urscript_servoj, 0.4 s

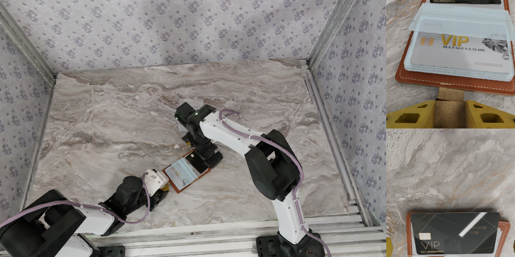R joints 38 122 94 -61 0 90, 319 -57 47, 0 -1 -100, -79 -62 1, 92. L joints -42 91 9 44 8 5, 221 86 15, 51 -61 -61, -77 -64 0, 20. Camera -40 -20 913, 47 -1 -88, -6 -100 -2
servoj([0.6594, 2.1315, 1.6320, -1.0732, 0.0076, 1.5764]) # right
rq_move(4) # right
servoj([-0.7338, 1.5817, 0.1633, 0.7670, 0.1393, 0.0864]) # left
rq_move(199) # left

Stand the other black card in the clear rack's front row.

servoj([0.6481, 2.1313, 1.5858, -1.0184, 0.0038, 1.5572]) # right
rq_move(0) # right
rq_move(208) # left
